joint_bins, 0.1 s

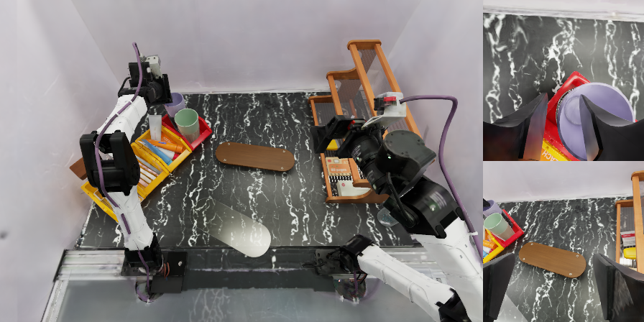R joints 34 43 64 -29 20 18, 244 -196 380, 96 23 -13, 19 -95 -25, 90. L joints 3 119 102 -19 4 -4, 574 312 166, 81 -4 -59, 2 -100 10, 32. Camera -123 11 849, 51 2 -86, 0 -100 -2

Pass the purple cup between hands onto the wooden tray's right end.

128 128 128 128 128 128 255 128 128 128 128 128 128 91
